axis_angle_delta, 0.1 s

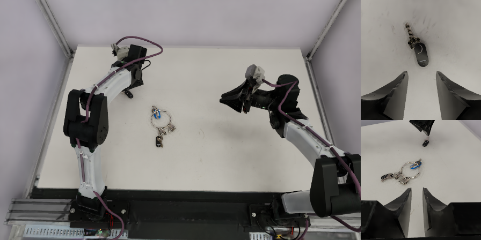R 332 -110 235, 33 94 -10, 94 -33 -1, 12. L 488 252 89, 54 37 -76, 49 -87 -7, 38. Camera -171 21 956, 50 1 -87, 2 -100 0

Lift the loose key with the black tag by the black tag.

right position: 0.0 0.0 0.0; gripper: 1.1
left position: 0.5 1.2 -1.7; rotation: -0.03 -0.30 0.96 15.2; gripper: 3.9
